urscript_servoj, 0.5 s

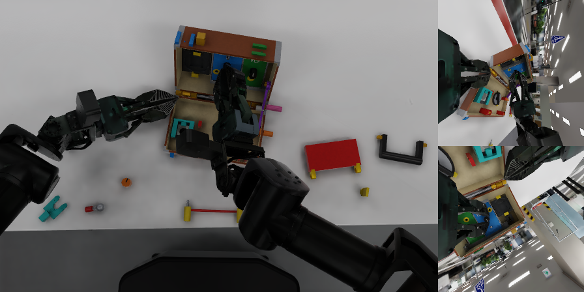R joints -37 -22 69 -91 -7 44 -36, 597 -24 87, 96 13 -25, 28 -54 79, 17. L joints -46 36 -80 -52 53 -26 -38, 544 92 36, 40 -86 -32, -91 -42 -1, 0. Camera 303 -1 843, 17 -1 -98, 2 -100 2
servoj([-0.6394, -0.3785, 1.2072, -1.5933, -0.1209, 0.7595, -0.6245]) # right
rq_move(210) # right
servoj([-0.8044, 0.6356, -1.3929, -0.8996, 0.9310, -0.4513, -0.6557]) # left
rq_move(255) # left

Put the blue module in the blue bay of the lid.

servoj([-0.6358, -0.3792, 1.2141, -1.5764, -0.1105, 0.7414, -0.6394]) # right
rq_move(255) # right
servoj([-0.7994, 0.6427, -1.4030, -0.9059, 0.9263, -0.4320, -0.6469]) # left
